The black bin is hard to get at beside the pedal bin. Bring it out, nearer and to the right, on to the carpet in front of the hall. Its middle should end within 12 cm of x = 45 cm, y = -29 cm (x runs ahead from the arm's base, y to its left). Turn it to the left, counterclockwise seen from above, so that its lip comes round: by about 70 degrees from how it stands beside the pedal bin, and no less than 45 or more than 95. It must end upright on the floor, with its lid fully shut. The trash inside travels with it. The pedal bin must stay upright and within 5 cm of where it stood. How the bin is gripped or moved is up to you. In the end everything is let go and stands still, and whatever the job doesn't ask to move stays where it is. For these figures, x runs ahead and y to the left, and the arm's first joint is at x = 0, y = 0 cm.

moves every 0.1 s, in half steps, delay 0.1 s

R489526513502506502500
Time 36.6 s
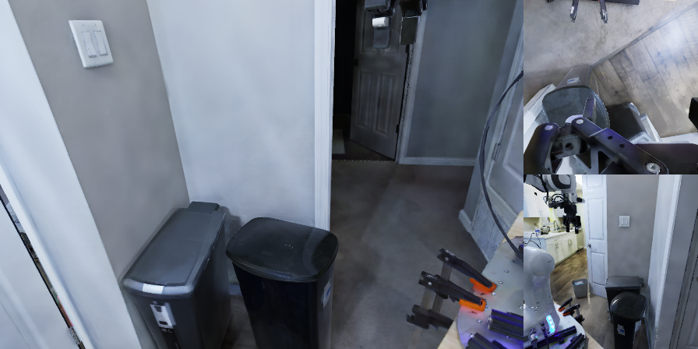C526 R549518364500600496430498429087e651461304

R478554524506512501500
R462598544510522503500
R453634557514530503500
R450658567516534502500
R450666571516536502500
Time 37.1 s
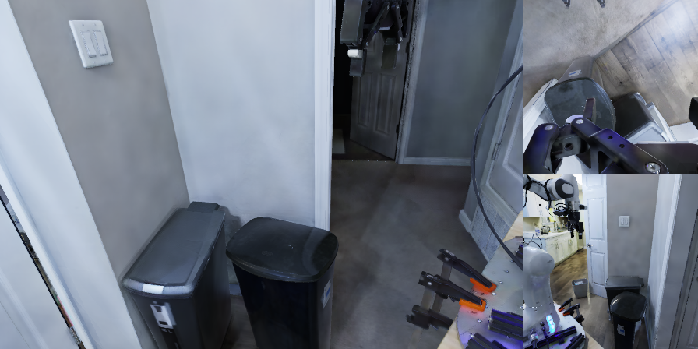C526 R542530370497600501424498435087e646459306

R453666573518538502486
R453664573518538502486
R452664571518538502478
R452664569518536502488
R450664567516536502477
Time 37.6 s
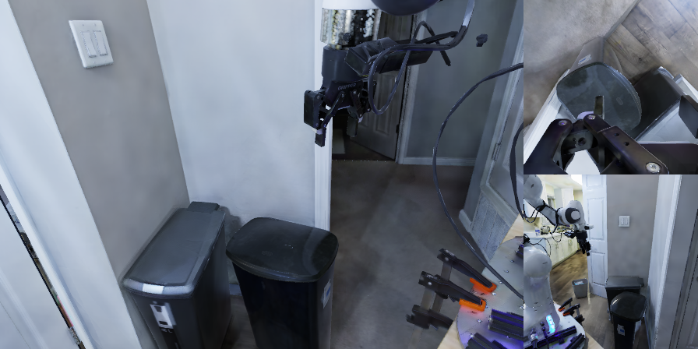C526 R532560383496599514411502455068e629454314

R448666563514536505486
R447662559513536505476
R455622538507526505484
R451610535503524508492
R456580528501520508500
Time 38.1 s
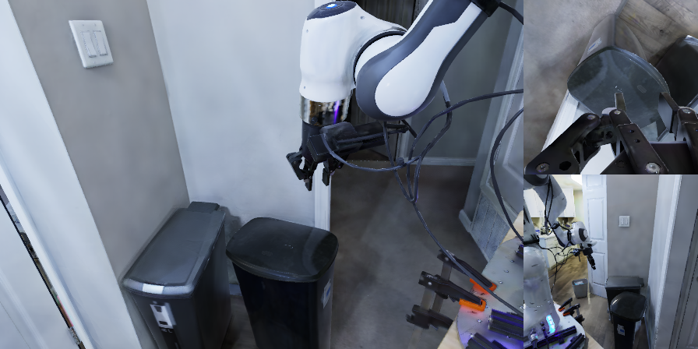C526 R525588394499597526404506473037e608453337

R451596537505524508488
R460576528505518508488
R457604536507524507491
R454630544509530505488
R447654551513534505488
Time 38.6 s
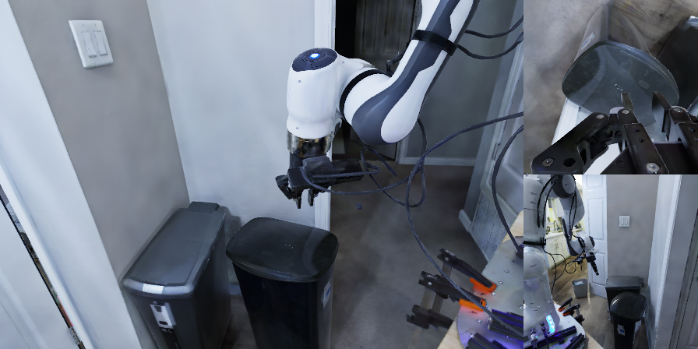C526 R519604400498595531401502486025e597460360

R443674556514536503476
R441682558516536502484
R441684560518538504490
R441682562518536504500
R442678564520536504500
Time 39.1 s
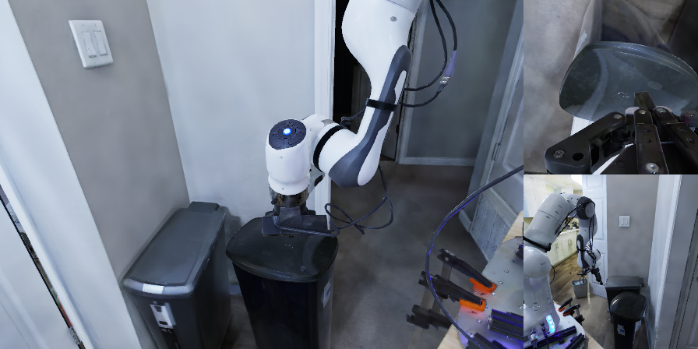C526 R510634408503592538400499508000e578481377

R444674564520536504500
R449654557518530504500
R456634548518526504500
R469586537514516503500
R480546526510508503500
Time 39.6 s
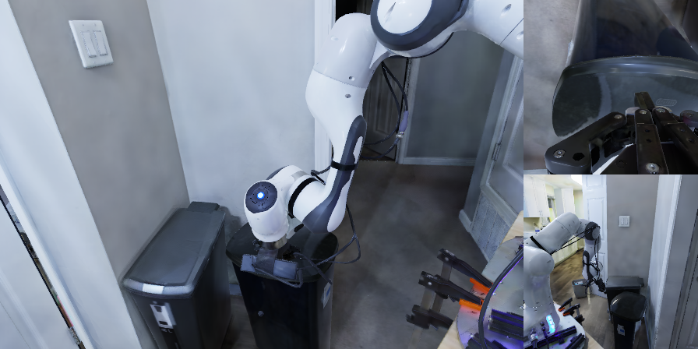C526 R503662416509589545404496528000e563508382

R490514519508504501500
R497498514506502499500
R501492512506502499500
R507494507506500497500
R508496503
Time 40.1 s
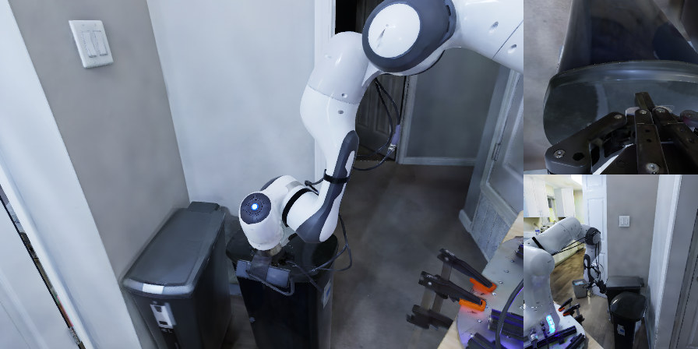C526 R500666419509588546405494530000e561514382

R506496499
R504496498
R504496498
R504496500
R504496502
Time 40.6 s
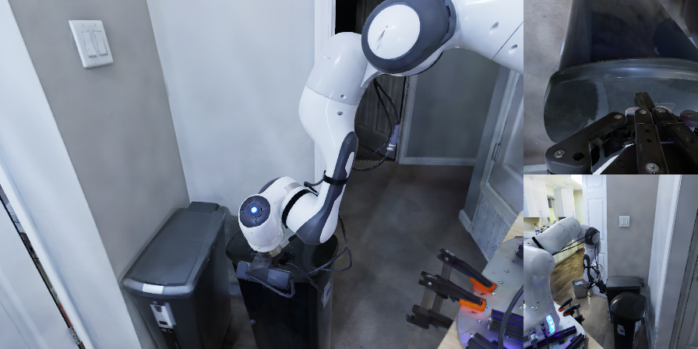C526 R500666419510587548405494530000e560514381

R504496500
R504496500
R502496498
R502496498
R502496498
R502496498
R502498498
hold
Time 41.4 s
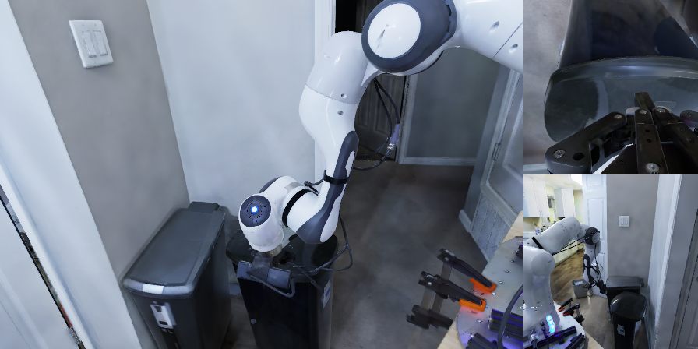C526 R500666419510587548405494530000e560514381

hold
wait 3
R499532494504498498500
R499562488509494493500
R498602482517490486500
R492634483522488482500
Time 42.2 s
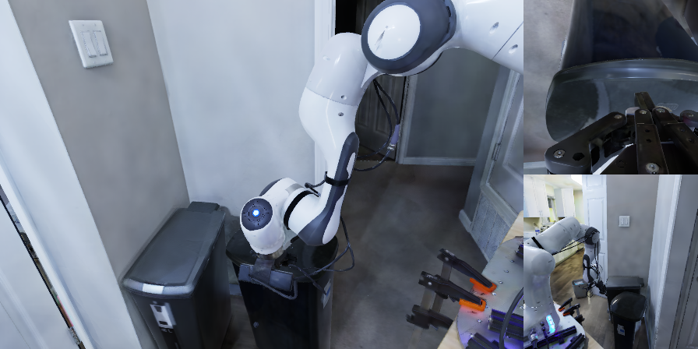C526 R502668418511586550404496528000e559516379

R485648489527486483500
R480650500527486483500
R483640516525486486500
R485630530523488488500
R488610547519488488500
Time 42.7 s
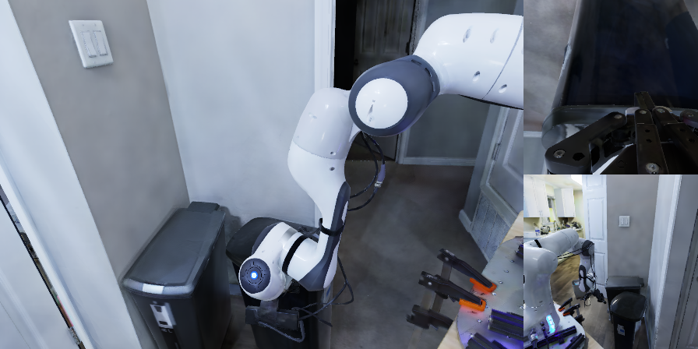C526 R503689415516577562402504521000e552537371

R493594557517488488500
R496568565515488489500
R500548566515488489500
R497522557511490489500
R496502543509490491500
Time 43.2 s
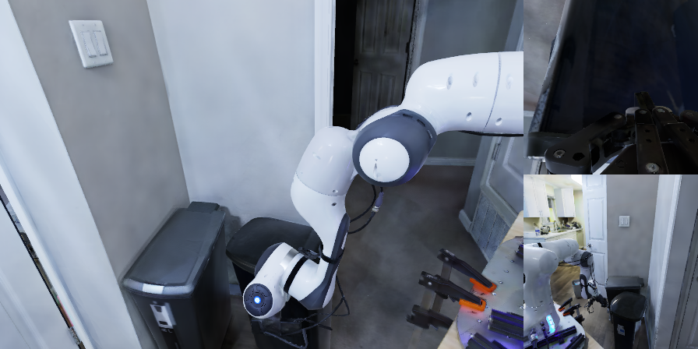C526 R504700425517570570402507517000e554553368

R494480525505492491500
R495464513503494494500
R501438506501496494500
R507414505501496494500
R513380515502498496500e478368500
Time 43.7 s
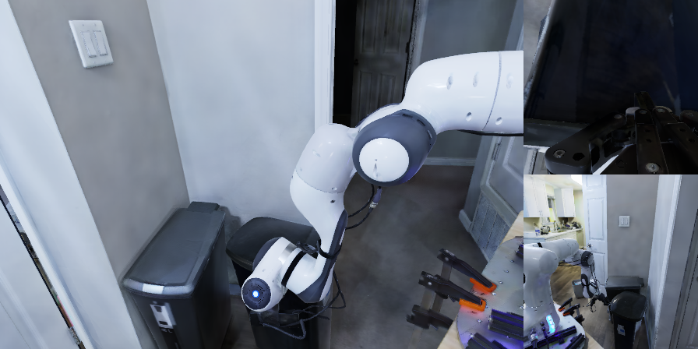C526 R502695430516568572401508515000e554551369

R522352524502502498500e484342501
R534332537496506502500
R546322542489510507500
R561324553481514510500
R574330561475516510500
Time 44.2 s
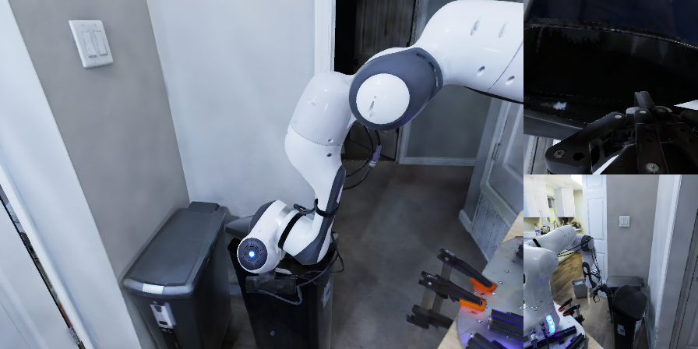C526 R502669439515567573401505516000e553527372

R583344573471516511500
R586356580469512511500
R585374591469512511500
R583388597469510511500
R580406607471510511500
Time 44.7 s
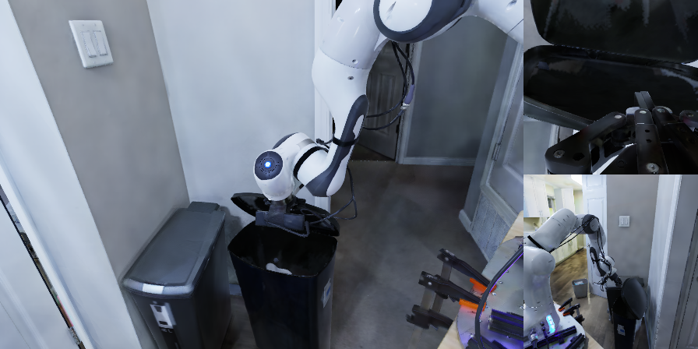C526 R515640458515578561403498526000e567500382

R575422612471510513500
R569442612473508513500
R561460611473506513500
R546478604477506512500
R534490601479504512500
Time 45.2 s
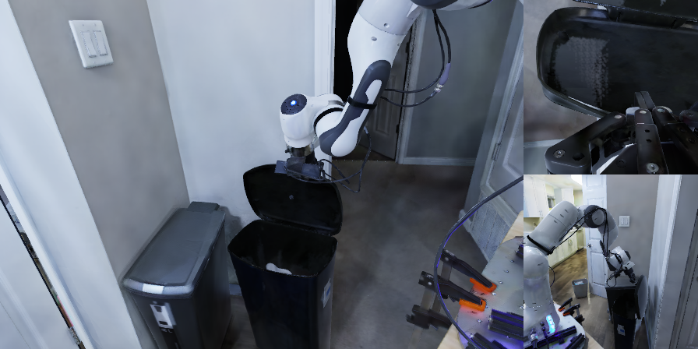C526 R533625481515587548407496536000e585491392

R520502590483502510500
R514514583487500507500e526552546
R499528534487500507500e511538529
R485536487486498505500
R478548442483498508500
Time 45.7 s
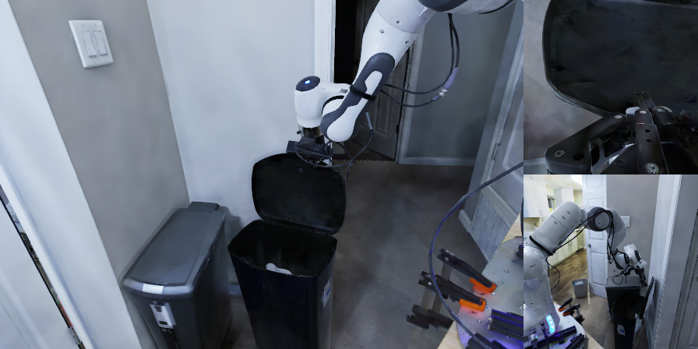C526 R541622494512591540408495540000e593493398

R480554415481496508500
R496572392477498510514
R511584378475500510510
R524604373471502513526
R530616373471502515517
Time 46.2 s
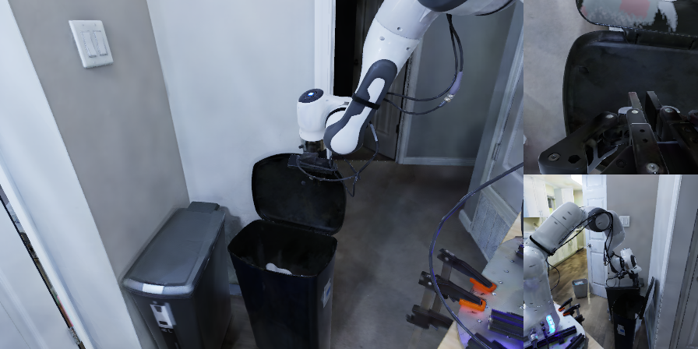C526 R541634478510595530408497539013e593494398

R529634383469504515534
R526648393469504515525
R516662414469504515524
R508672433471504517515e513628557
R496658462475504516505e515634551
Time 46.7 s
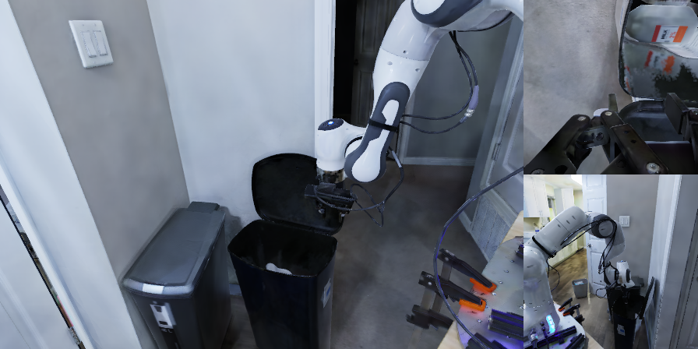C526 R550658455506599512409500541053e596501403

R485642487479502514500
R479598510487500511500
R474560521495500511500
R474534523499500508500
R476518520499498506500
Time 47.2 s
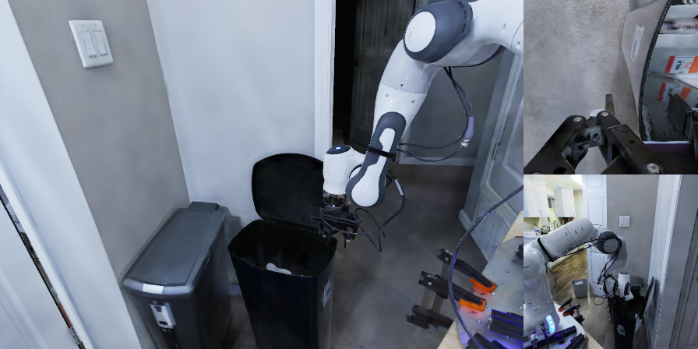C526 R552677449502600501410501543055e597516409

R479514516499498506500
R483514512499498506500
R489516509
R494514505
R496510502
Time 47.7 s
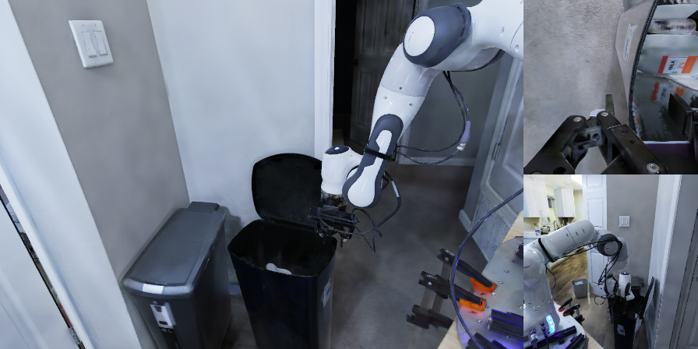C526 R549678451499600501409499542055e598519410

R498504500
hold
R498496500
R500496500
R500496500
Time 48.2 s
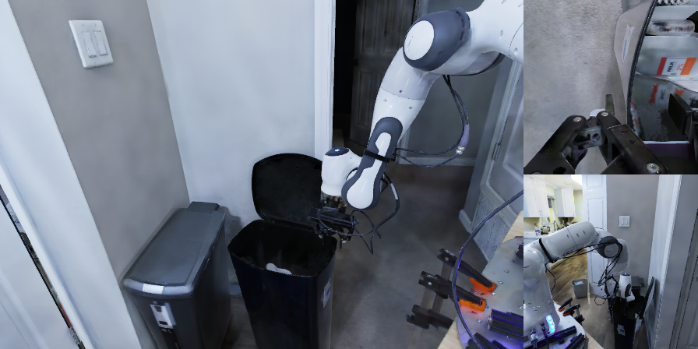C526 R549679452498600501409498542055e598521410

R502496498
R502496498
R502496498
R504496498
R504496498
R504526498
R504556498
R502590498
R500618504
R497626508
R493624513
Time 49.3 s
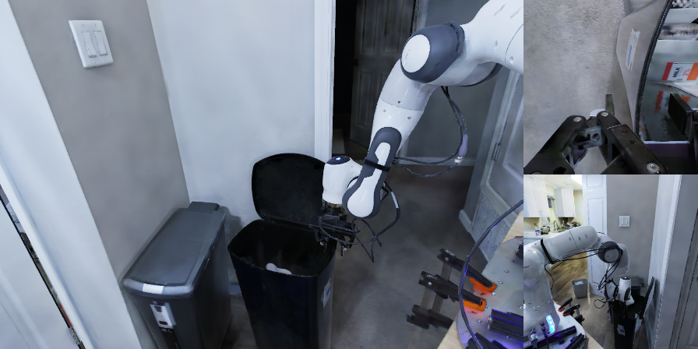C526 R550688450498600499410499543055e598528411

R491606515
R492590517
R492554517506498497460
R494526517504498498460
R495510514504498498460
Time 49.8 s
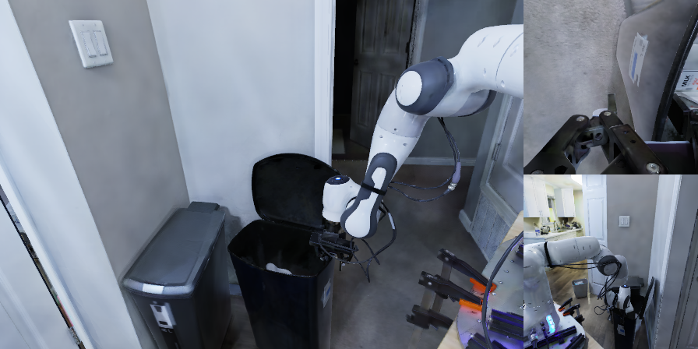C526 R549703450497600499410498543046e597543410

R499504512504498498460e479504492
R501506506502500496468e479504492
R502508504502498496477
R502506504504498496487
R506506501504498496493
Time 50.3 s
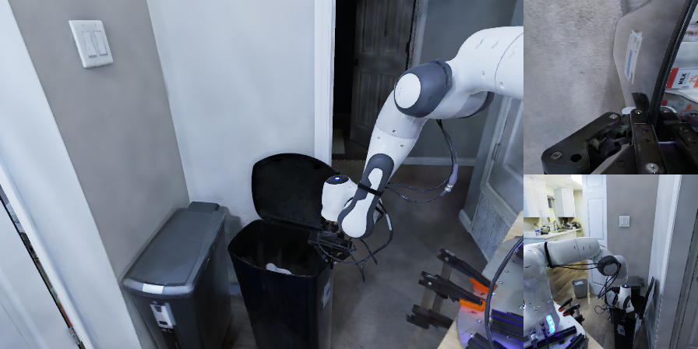C526 R548703451496600500410497544006e596544409

R504506502502498496493
R504506500501498494493
R504506500501498494493
R504506500501498494493
R504506500
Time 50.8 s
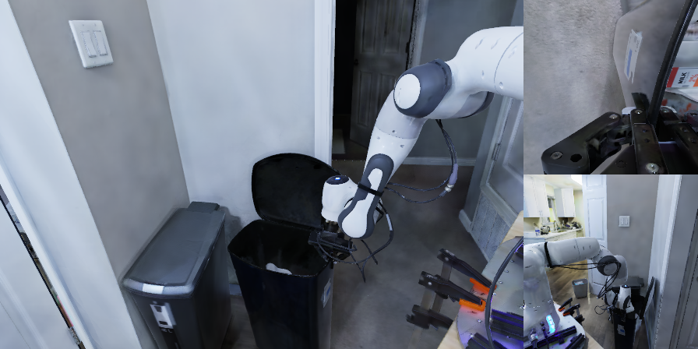C526 R549703451497600500410497543006e596543409

R504506500
R504506500
R513492493499498494493
R521476486499496490493
R536466479497496488493
R551454469497494486493
R573450463495490486493
R591446459495486486493
R607446466497478486493
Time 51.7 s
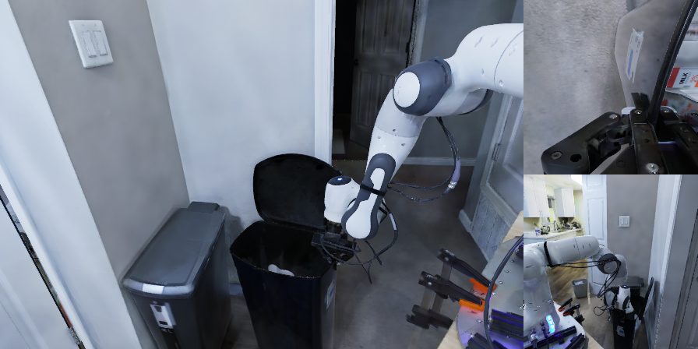C526 R552702449498600500409499542007e596542410

R618448473497470488493
R596450479497474490492
R597452489497472492492
R596452499497466494492
R587454502497468494492
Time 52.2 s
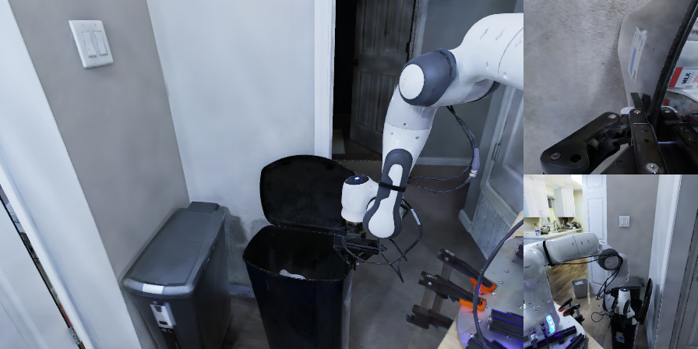C526 R568701447502600500404502529008e600537411

R591456512498464496492
R596456517498462496492
R586458518498464496492
R589458524497462494492
R587458532497460494492
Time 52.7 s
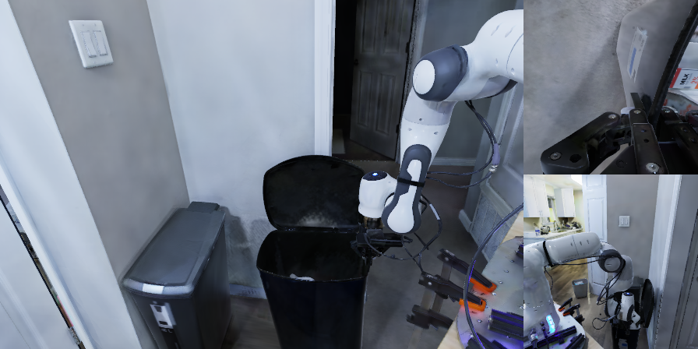C526 R583700451502600501401502510008e610535414

R575460531497462494492
R578462539497462494492
R581464549497460494492
R573466547497462492492e560474502
R575468555499462494492e562480500
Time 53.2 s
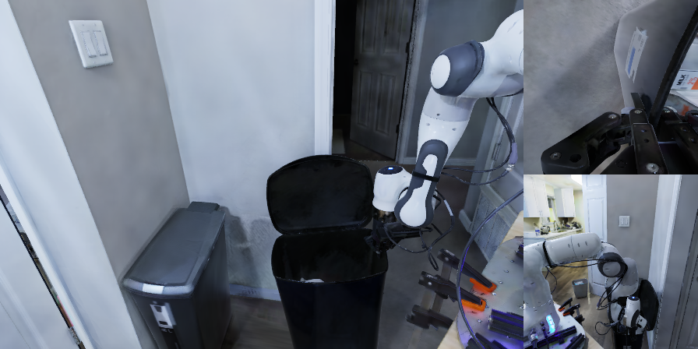C526 R596699457502600501401502490008e621535415

R576470561499460494492
R566472558499466494492
R568474566499464494492
R573476572500462496492
R567478568500466496492
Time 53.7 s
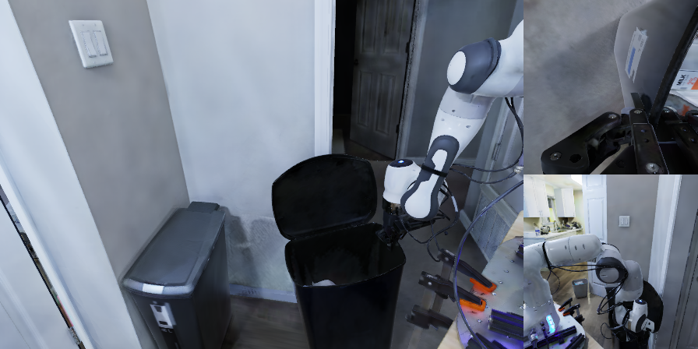C526 R607697465503600501405503470008e631536415

R571478574500466496492
R576478579500464496492
R567478576501468494492
R572478582501468494492
R576478587501466494492
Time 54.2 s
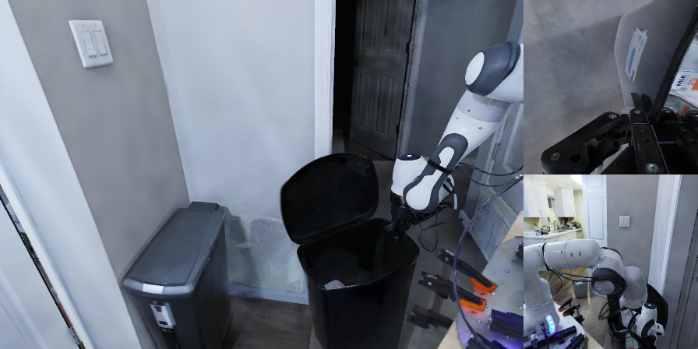C526 R617697475503600501412503452008e641540413

R570478584501470494492
R579484589502470496492
R583488591502472496492
R574490579502478496492e511536491
R572494578502482496492e503542492
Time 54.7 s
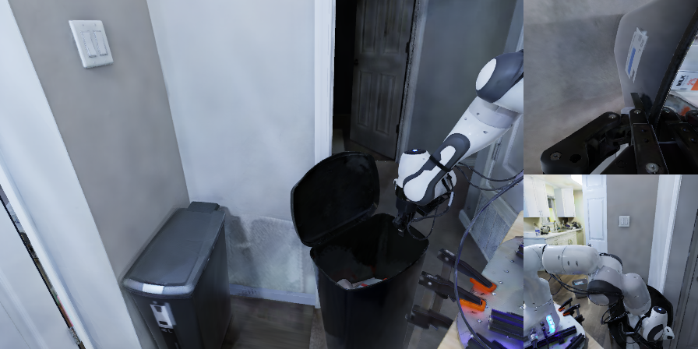C526 R626697485502600501421502439008e646546411

R563498572502484496492
R559498571502484496492
R554494563502486496492
R556494557502488496492
R557494553504490496492
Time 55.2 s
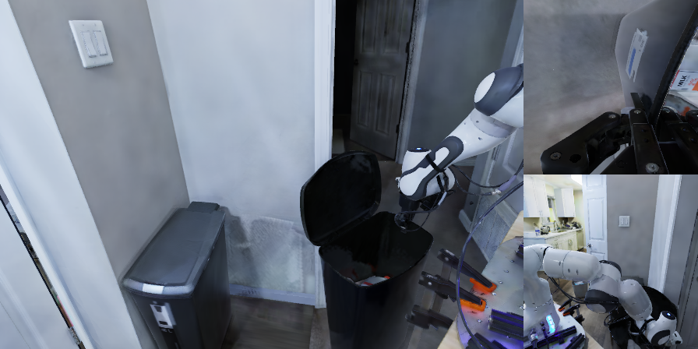C526 R631700492499600500425499433008e645554410

R559492551504492496492e485532493
R559492549503492494492e483528494
R555490549503492494492
R553490549505492491492
R550492546505494491492
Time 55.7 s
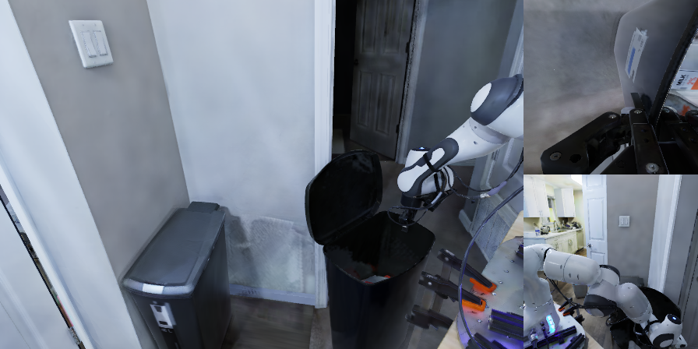C526 R634701496497600498428497431008e644559408

R548494542505496491492
R544494536505498491492
R541494530505498493492
R539494527505500493492
R538494525503500494492
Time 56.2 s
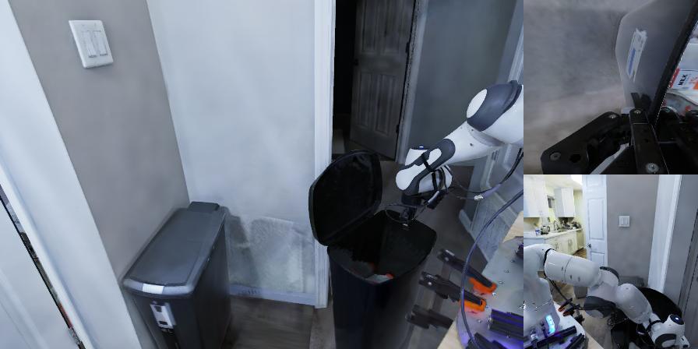C526 R635701498498600498429498429008e642562408

R536494523503500494492
R534494521503500494492
R530494517504500496492
R521494512
R515494509
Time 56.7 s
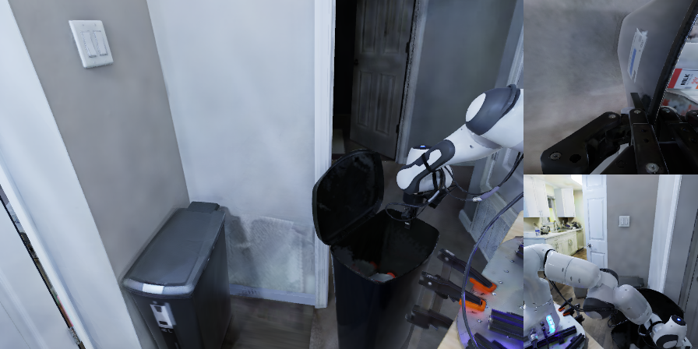C526 R638701500500600499429499430008e641564407

R511494507
R507494505
R506494503
R504494504
R504494504
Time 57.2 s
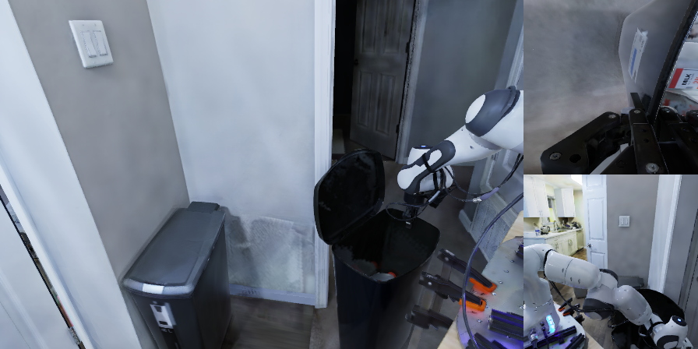C526 R640701501500600500429500430008e641565407

R504494504
R504494504
R502494502
R502496502
R500496500
Re497488506
R498496500
R498496500
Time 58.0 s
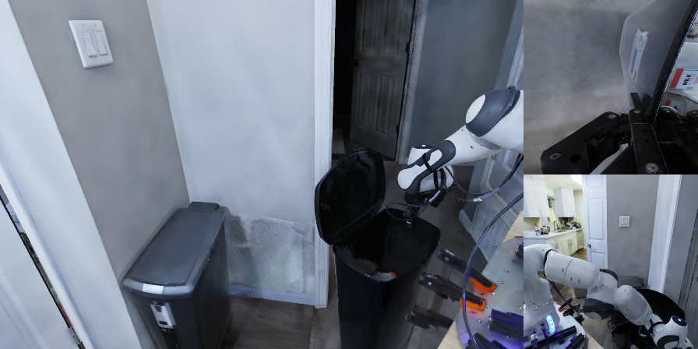C526 R640701501501600500429500430008e641565407

R494496501
R494496501
R494496499
R496498498
R498498496
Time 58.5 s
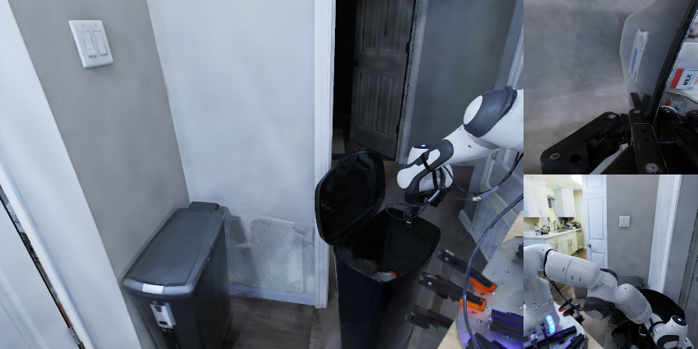C526 R640701502501600500429501429009e640564407

hold
hold
hold
hold
hold
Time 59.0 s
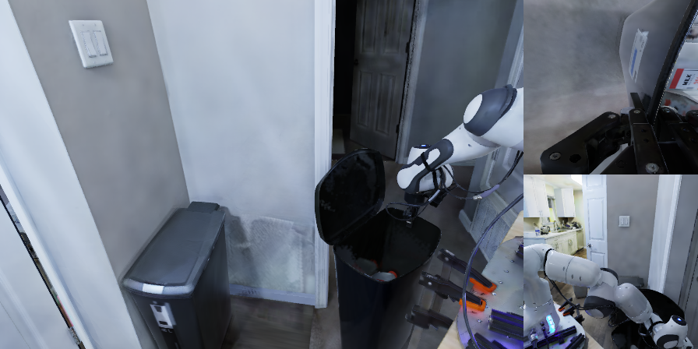C526 R640701501501600500430501429008e641563407

hold
R506506501500502500540
R513512505500502500540
R515510507500502500540
R496516498498502502537
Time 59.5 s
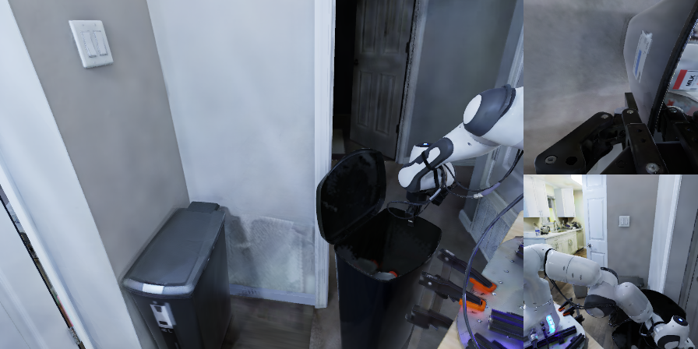C526 R643699503502600501430502429023e640562408

R486488495498502502528
R479462488498502504519
R472424481497522506510
R465392471493542511500e505336534
R463370465493562513500e499320528
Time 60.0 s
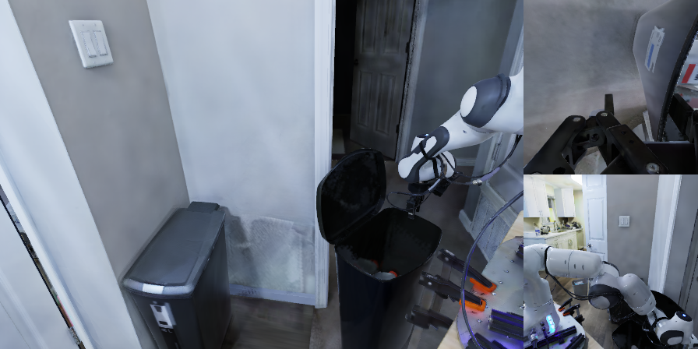C526 R646689508503600504428505431056e639553411

R460360462493574513500
R445366453491580513500
R431376448489584513500
R419384453491584515500
R414388460491584515500
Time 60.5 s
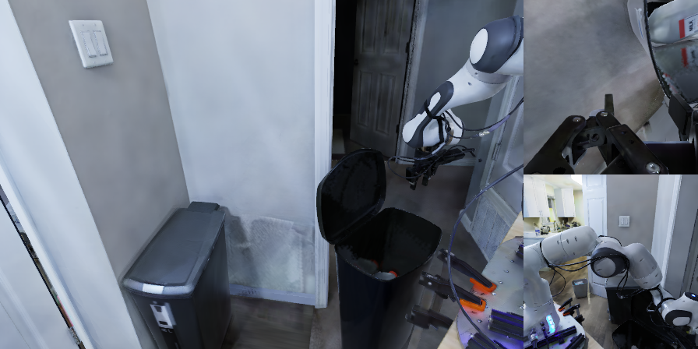C526 R647658511501600506404502471056e639522413

R406390467491584515500
R403390475491582513500
R394394482489582513500
R387398490489582513500
R371410500491580515500
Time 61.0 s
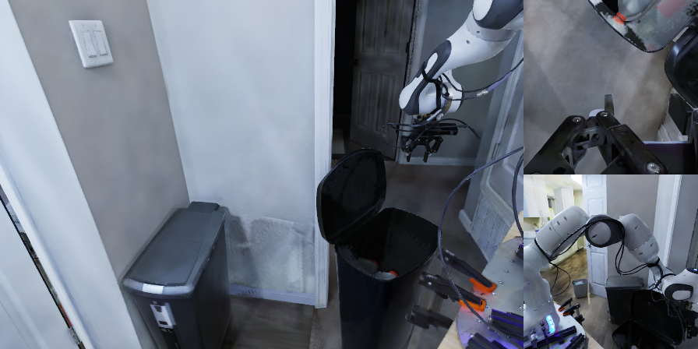C526 R641630512499600509403497525056e632500408

R362422509491580515500
R347448516491578515500
R337472521491576513500
R329510524491560511500
R326540524491548511500
